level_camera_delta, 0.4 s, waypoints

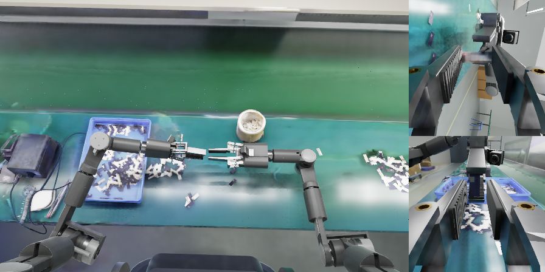R 36 1054 464, -100 3 3, 3 -2 100, 20. L -6 1054 465, 98 21 -3, 21 -98 -1, 31. Camera 1193, 1 89 45, 100 -1 0

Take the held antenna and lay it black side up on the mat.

R492501499498500503501 L501499500499500498469
